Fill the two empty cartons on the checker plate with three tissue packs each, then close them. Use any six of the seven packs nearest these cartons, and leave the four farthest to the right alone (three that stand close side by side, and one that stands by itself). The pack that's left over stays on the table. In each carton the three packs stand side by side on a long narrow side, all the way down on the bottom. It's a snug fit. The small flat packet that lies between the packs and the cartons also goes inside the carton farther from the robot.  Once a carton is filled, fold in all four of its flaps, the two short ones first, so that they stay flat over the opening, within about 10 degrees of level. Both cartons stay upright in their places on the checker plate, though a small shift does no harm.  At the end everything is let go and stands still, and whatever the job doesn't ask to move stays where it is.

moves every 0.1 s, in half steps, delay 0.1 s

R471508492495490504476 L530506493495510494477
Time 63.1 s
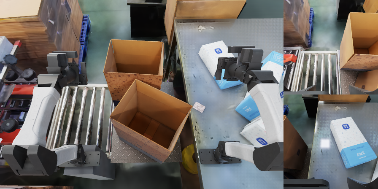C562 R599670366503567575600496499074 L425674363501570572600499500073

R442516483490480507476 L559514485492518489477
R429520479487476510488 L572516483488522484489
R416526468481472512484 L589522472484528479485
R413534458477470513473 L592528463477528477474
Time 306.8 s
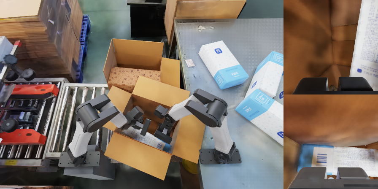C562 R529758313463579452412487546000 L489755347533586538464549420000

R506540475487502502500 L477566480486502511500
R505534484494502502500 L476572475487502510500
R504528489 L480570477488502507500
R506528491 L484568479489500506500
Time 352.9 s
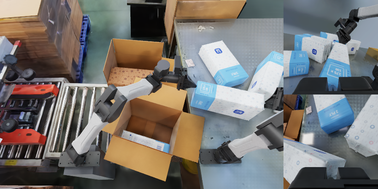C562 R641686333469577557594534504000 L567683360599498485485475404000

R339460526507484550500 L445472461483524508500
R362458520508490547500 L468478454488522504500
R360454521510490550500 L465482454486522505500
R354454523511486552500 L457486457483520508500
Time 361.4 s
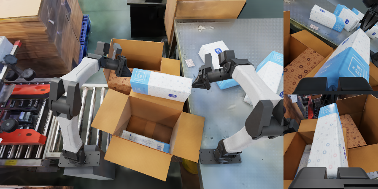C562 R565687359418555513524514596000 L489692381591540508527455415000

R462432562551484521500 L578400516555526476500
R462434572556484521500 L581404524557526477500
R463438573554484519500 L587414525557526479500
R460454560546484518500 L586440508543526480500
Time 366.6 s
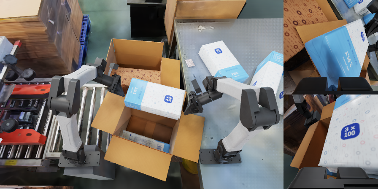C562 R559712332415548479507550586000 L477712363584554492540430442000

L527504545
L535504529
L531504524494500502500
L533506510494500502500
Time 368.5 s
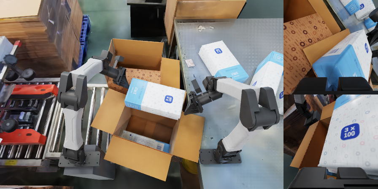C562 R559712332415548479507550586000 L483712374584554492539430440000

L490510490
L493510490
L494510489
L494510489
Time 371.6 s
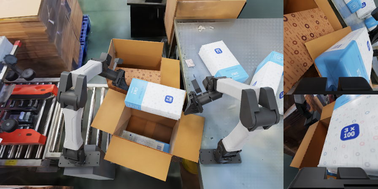C562 R559712332415548479508550586000 L481715372584554492540428443000

L501492502
L501494502
L501494502
L501492502
L501492504
L501492504
L501492504
L501492504
L501492504
L501492504
R518480497503496498500 L486478488505502504500
R534460495506494495500 L471462475509504506500
R533454507520486493500 L461460459515510514500
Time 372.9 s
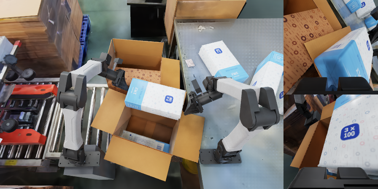C562 R560711331415549479508551586000 L481713372584554492539430441000

R524454522533478490500 L458470451520514523500
R510462530540470487500 L460486447522518529500
R506470531542468486500 L462500443520522533500
R499474531544466485500 L465506444521524534500
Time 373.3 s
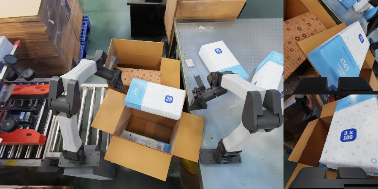C562 R563706335419555481504538592000 L476705366580560495540441429000

R495472534546466485500 L472508443523528533500
R492468539546466485500 L477506443524532532500
R490466543549466485500 L477504447526534531500
R487464545548466487500 L477504450526536528500
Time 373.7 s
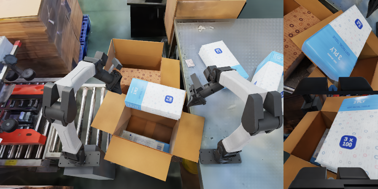C562 R562704341426564481492520598000 L473702359571570495536458417000

R485464546549468488500 L478504451526536528500
R482464546549468488500 L480506450525538526500
R481464544549468488500 L483506450525538526500
R476464548549468488500 L483504450524540525500
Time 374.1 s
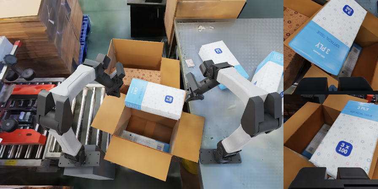C562 R559700346433572483477501597000 L472700352562578495521478405000

R474464552550468487500 L483504450524540525500
R473466553550468487500 L483504450523540523500
R473470553548468487500 L483506450523542523500
R471472552546470488500 L484510452523542523500
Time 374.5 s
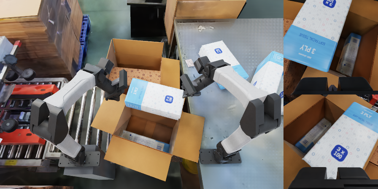C562 R556698351440579487462486592000 L471697345556583496502494400000

R469474551546470488500 L483514455521542521500
R466478548543470487500 L485518456520544523500
R465480547542470486500 L486520458519544521500
R463480548540470487500 L489526463519546521500
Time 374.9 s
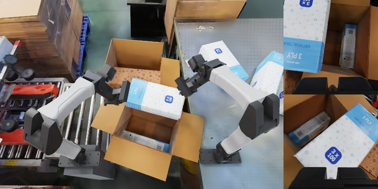C562 R552696354445584492451476584000 L471697339550586496482506402000

R463484548539472485500 L491532464519546521500
R462488546536472485500 L491536469519546521500
R460492543534472485500 L495540474519546518500
R457496543532474486500 L500544480520546517500
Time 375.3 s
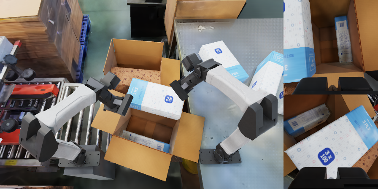C562 R547694359452588500438467571000 L470701332542591493457513411000

R457494540532474486500 L506546488524546515500
R456494538532474486500 L512548493524548512500
R455492539533474487500 L515548496526548511500
R453492538533476487500 L516550498524550509500
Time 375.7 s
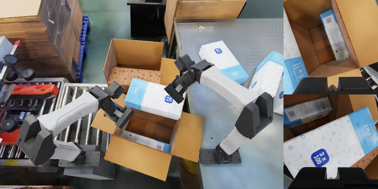C562 R542694361457590504430464561000 L470707327535593490438515423000

R452492536532476489500 L518552497524550509500
R449492536530476487500 L518554497524550509500
R448492534530476487500 L519556496523550507500
R447494533530476487500 L520558493523550507500
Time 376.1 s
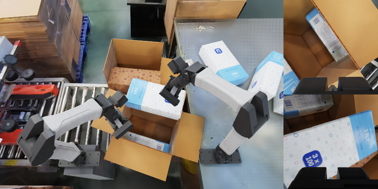C562 R536694363462592511422462549000 L472715323529595490420518442000

R446496528530476487500 L520560493523550507500
R448500527529478488500 L518568491520548507500
R452502526527480489500 L515570494518544507500
R458502524524482492500 L513564498515536506500
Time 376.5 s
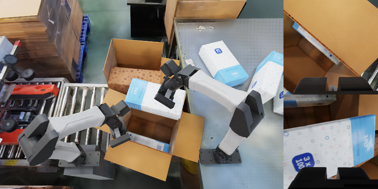C562 R530695365466592517416462538000 L473723319524597491408520465000

R469510521518486494500 L511560504512524506500
R479518519512490496500 L513552510510512503500
R485526514508494497500 L510548513507506502500
R489532508504494495500 L507542510505502504500
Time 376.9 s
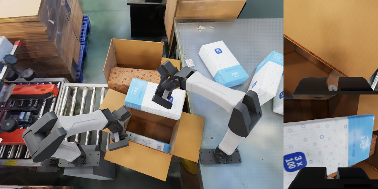C562 R527694367466591523414460531000 L474730318522597492405520476000

R491534504502494496500 L506538508
R491532504502494496500 L502538506
R492530503502494496500 L500538503
R492528503502494496500 L497540502
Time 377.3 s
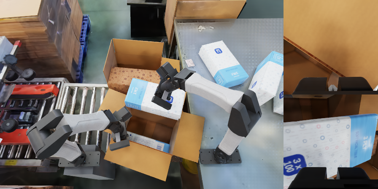C562 R527697367466591523414460531000 L475734319523597493405521477000

R491526504502494496500 L497538502
R492522503502494496500 L498530501
R492520503501494494500 L496524501
R492520503501494494500 L496522501
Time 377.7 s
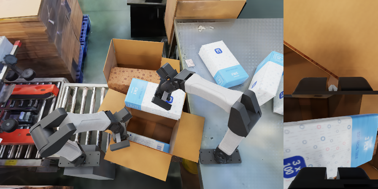C562 R527698367465591523414459531000 L475736320524597493405521477000

R491520502501494494500 L494522499
R492518503501494494500 L493522498499500506500
R493514500502494496500 L493518498
R494506499 L496510498
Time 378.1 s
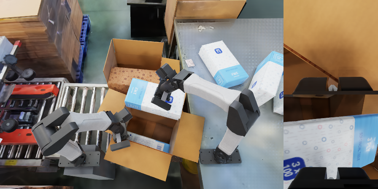C562 R527700368467592523413461530000 L475737320522597493405520477000

R494500499
hold
hold
hold
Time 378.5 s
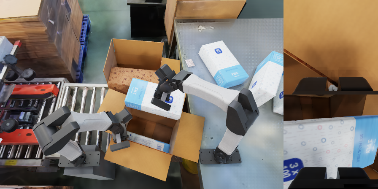C562 R526700368467591523412461528000 L474738319521598493405519477000

hold
hold
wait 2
R500512500 L501514502
R500524500498502501500 L501526502
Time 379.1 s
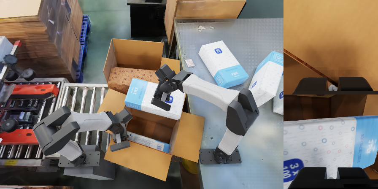C562 R526701368467591523412461528000 L474738319521598493405519477000

R507538490495504496500 L494532499501500504500
R515544484488506491500 L486536495499500506500
R520556470482504489500 L484536495499498506500
R526570455474506485500 L480540493498498507500
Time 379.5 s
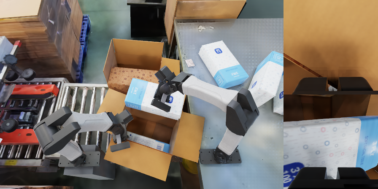C562 R526703368468592524412462528000 L474738320518598496404517479000

R527578437467504483500 L475542494499498508500
R529584423461504482500 L471546495497498510500
R530582414460504480500 L471542495497496510500
R528582404458504481500 L472540493496496508500
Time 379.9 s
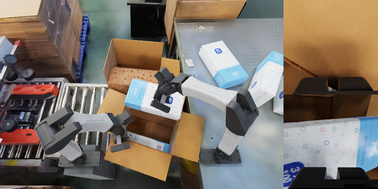C562 R526703367469592524412462528000 L474739320517598497403517480000

R527578399461504482500 L472540493495496506500
R524574396461504482500 L473540491493496508500
R521568396462502483500 L473540491493496508500
R520566394461502485500 L470542487492496509500
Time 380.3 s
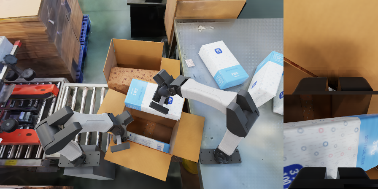C562 R526703366471591529412462529000 L474739320517598497403516480000

R519564393462502486500 L467542483490496510500
R519560396465502487500 L464544479490496510500
R517560400468502487500 L461544479488498511500
R516560402469502489500 L460544477488498511500
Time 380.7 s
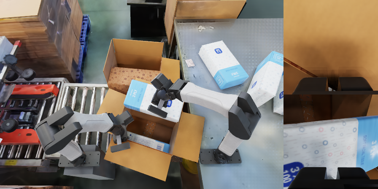C562 R525702361472590533412462529000 L474739320517599498403516480000

R517560410472502489500 L461544475487498512500
R516560415474504489500 L458544471485498514500
R516562422476504488500 L456546468484498515500
R514562429477506490500 L453546465484498515500
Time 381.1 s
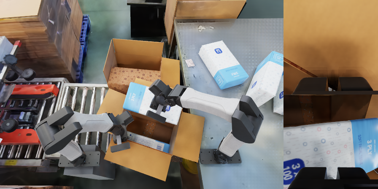C562 R522702356471589534412461528000 L474739320517599498403516480000

R517562440483508490500 L451548462482498516500
R517564450486510491500 L450548460479498516500
R516566458487510492500 L447548457479498516500
R512566466490510493500 L446548455478498517500
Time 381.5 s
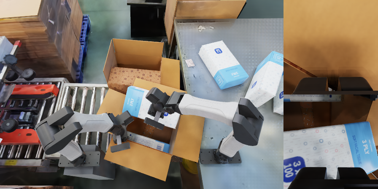C562 R519704348472589535411461526000 L474739320517599498403516480000

R508568474492510496500 L445550454478498517500
R506570485496512498500 L444550452476498518500
R501574494497512500500 L444550449476498518500
R499572508501514502500 L444550449476498518500
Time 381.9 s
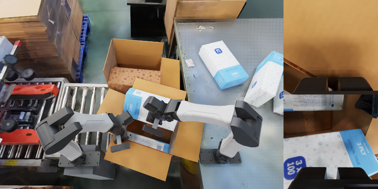C562 R517710341470590533411462524000 L474739320517599498403516480000

R498572524505516504500 L444550449476498518500
R499562541510518507500 L444550449476498518500
R503544558516524508500 L444550449476498518500
R506522568523526510500 L444550449476498518500
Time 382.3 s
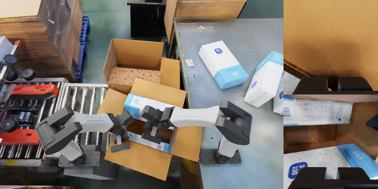C562 R515726335472593525409466524000 L474739320517599499403516481000

R503512570524528512500 L444550449475498517500
R500512573525526513500 L443550451475498517500
R502520572524526512500 L444550449475498517500
R502526572524524512500 L444550449475498517500
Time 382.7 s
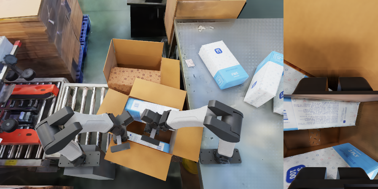C562 R515735336472593525410465526000 L474739320516599499403516481000

R500530573522524513500 L444550449475498517500
R497530572522524513500 L444550449475498517500
R499532571522524513500 L444550449475498517500
R499532571522524513500 L444550449475498517500
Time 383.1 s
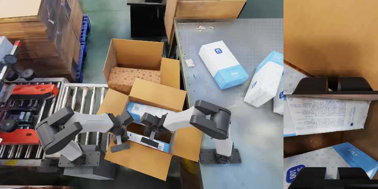C562 R515745336472593525410466527000 L474739320516599499403516481000

R496530574522522513500 L444550449475498517500
R492526576525522513500 L444550449475498517500
R494524575524522512500 L444550449475498517500
R494522575524522512500 L444550449475498517500
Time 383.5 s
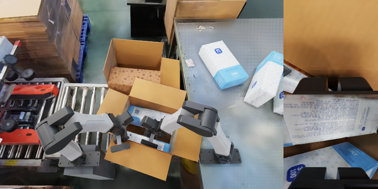C562 R515757336472593525410465527000 L474739320517599499403516481000

R496518574524520512500 L444550449473498518500
R496516574524520509500 L444550449475498517500
R496512574523520507500 L444550449475498517500
R496510574523520507500 L444550449475498517500
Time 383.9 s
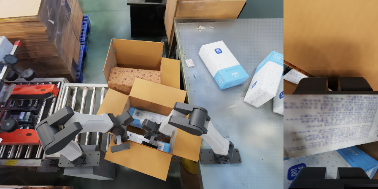C562 R516767335472593525410465527000 L474739320517599499403516481000

R493502573523518507500 L443550451473498518500
R491496574524518509500 L444550449473498518500
R502500562521518504500 L445550451475498517500
R511506552516516501500 L447548453475498517500
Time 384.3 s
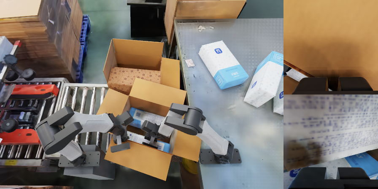C562 R516772336472592526410465527000 L474739320517599499403516481000

R509504541511514502500 L457542460478496511500
R504504532508510501500 L469536469480496507500
R500506523504508502500 L480528477484496502500
R496508515500504503500 L491522484486496498500
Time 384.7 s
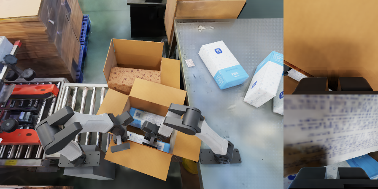C562 R516772336471592526411464527000 L474739320517599499403516481000

R498508514 L487526480484496499500
R495508506497504502500 L495520486486496495500
R494510502494502502500 L501516492487496492500
R492510499494500502500 L506514495488496491500
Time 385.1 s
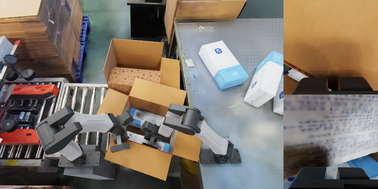C562 R516773335470592526411464527000 L474739320517599499403516481000

R490510497492500503500 L506514495488496491500
R490496493494502502500 L505502494488496491500
R490484490494502502500 L505490494488496491500
R491484492494502502500 L505492494488496491500
